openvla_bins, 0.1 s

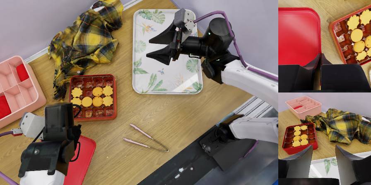R 40 -151 590, -99 -14 6, 15 -94 30, 51. L -232 135 604, -45 -1 89, 32 -94 15, 2. Camera 752, -1 -29 -96

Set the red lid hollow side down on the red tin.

128 128 128 128 128 128 152 134 114 121 142 131 125 0
